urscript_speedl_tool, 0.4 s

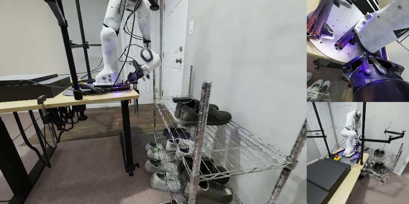R -230 171 994, -83 56 0, -39 -59 70, 5. Camera 217, 0 33 94, 100 1 0

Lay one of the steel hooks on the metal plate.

speedl(in_tool([0.000, -0.001, 0.001, 0.00, 0.00, 0.00]), a=5)
rq_move(255)
